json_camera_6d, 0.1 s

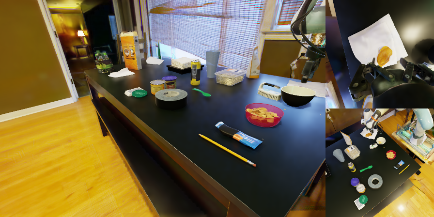R 711 -137 777, 8 88 46, -79 34 -51, 88. Camera 330, -7 -89 -45
{"arm": {"position": [0.711, -0.137, 0.777], "rotation": [0.610, 0.325, -0.723, -0.789, 0.341, -0.512], "gripper": 0.088}}

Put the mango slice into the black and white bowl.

{"arm": {"position": [0.711, -0.130, 0.785], "rotation": [0.611, 0.321, -0.724, -0.788, 0.328, -0.521], "gripper": 0.088}}
